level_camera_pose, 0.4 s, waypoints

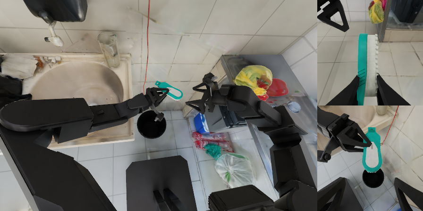R 194 434 249, -67 65 35, 47 0 88, 79. L 97 491 294, 86 0 51, -1 100 1, 23. Camera 623, 11 90 41, 99 -12 0
R548609312433565535547500588079 L524623323586500551499600501023

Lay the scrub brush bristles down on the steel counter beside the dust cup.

R536620320433566535547501588075 L524623323586500551499600501011
